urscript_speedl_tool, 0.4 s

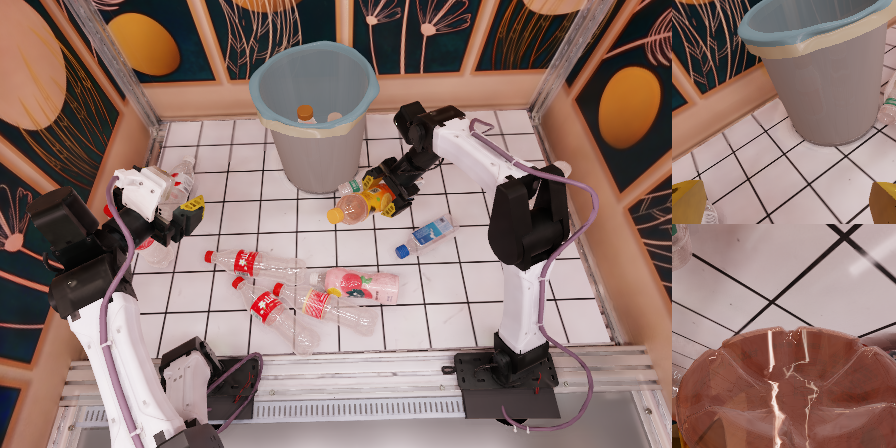R 75 726 463, -56 81 -17, 58 23 -78, 56. L -282 531 367, 41 28 87, 83 28 -49, 71. Camera 855, -2 87 49, 100 2 0

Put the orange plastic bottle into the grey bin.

speedl(in_tool([-0.100, -0.010, 0.030, 0.05, -0.49, 0.23]), a=5) # right
rq_move(137) # right
speedl(in_tool([0.104, 0.190, 0.135, -1.15, 0.62, 0.64]), a=5) # left
rq_move(68) # left
